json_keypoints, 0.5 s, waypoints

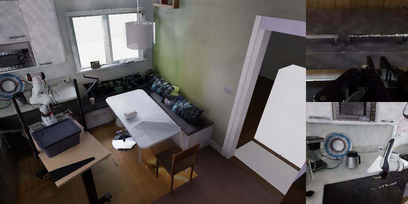R 434 -92 -79, 23 -4 -97, 22 97 1, 19. Camera -2509 386 1583, 63 -58 -52, -68 -73 0
{"arm": {"points": [406.0, -87.0, 37.4, 429.3, -110.5, -79.5, 437.8, -73.0, -79.0]}}

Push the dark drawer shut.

{"arm": {"points": [414.0, -90.0, 36.7, 441.2, -115.3, -79.1, 448.9, -76.9, -79.0]}}
